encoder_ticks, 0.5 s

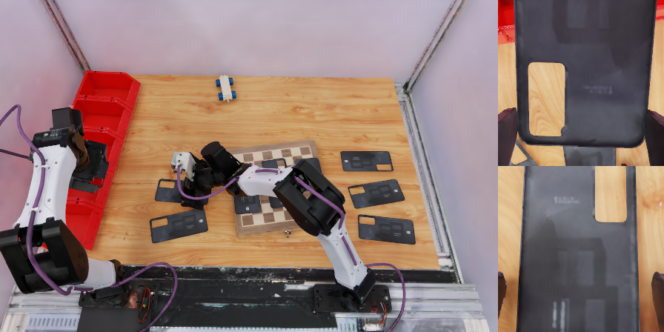R joints 49 127 79 12 -31 -21, 301 159 24, 6 86 -51, 100 -6 0, 92. L joints 14 80 69 -60 -13 -69, 285 381 150, 24 30 -92, 97 -13 21, 76. Camera -157 -26 992, 49 0 -87, 2 -100 1
2607,3490,2941,2184,1693,1813,92,2207,2962,2828,1366,1899,1268,76

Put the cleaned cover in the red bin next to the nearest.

2607,3490,2941,2184,1693,1813,92,2225,2965,2845,1345,1848,1223,62
